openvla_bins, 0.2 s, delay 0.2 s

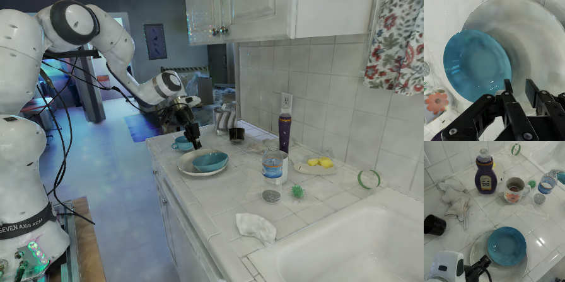R -61 21 1014, 39 91 -12, -36 27 89, 25. Camera 482, -7 -92 -38

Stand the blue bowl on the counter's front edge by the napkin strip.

128 128 128 128 128 128 72
